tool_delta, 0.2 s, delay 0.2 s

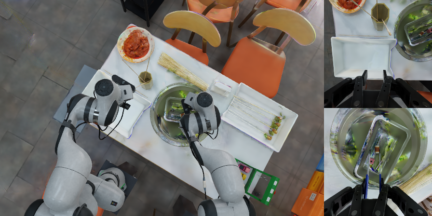R 206 1357 181, 7 100 1, -28 1 96, 41. L -220 1197 191, -1 100 -1, 86 0 -52, 45. Camera 1475, 0 99 14, 100 0 0

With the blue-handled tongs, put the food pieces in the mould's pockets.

R506506512500504500499 L500500500500500500500
